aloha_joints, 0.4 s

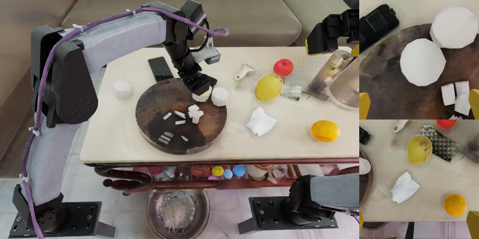R joints -13 77 97 -83 -7 -11, 275 -358 305, 47 1 -88, -1 -100 -1, 93. L joints -42 131 124 -60 10 23, 379 -69 127, 17 -38 -91, -92 -39 0, 93. Camera -77 -4 549, 58 -2 -82, -3 -100 1
[-0.732, 2.289, 2.158, -1.046, 0.174, 0.400, 1.00, -0.235, 1.342, 1.697, -1.444, -0.117, -0.196, 1.00]

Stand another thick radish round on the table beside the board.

[-0.761, 2.381, 2.149, -0.918, 0.156, 0.367, 1.00, -0.235, 1.342, 1.697, -1.444, -0.117, -0.196, 1.00]
